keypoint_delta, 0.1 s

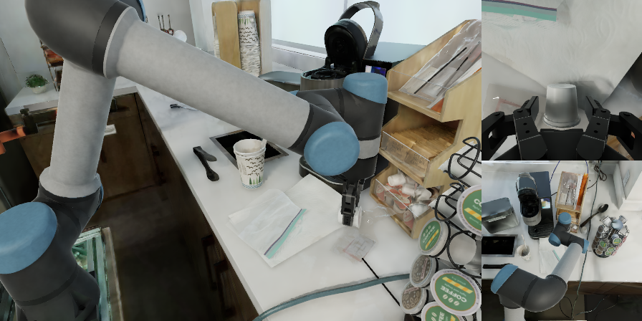R 212 452 544, 0 100 0, 46 0 89, 58. Camera 488, -4 48 87, 100 8 0

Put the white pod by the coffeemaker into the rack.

R499506500518500536482500464
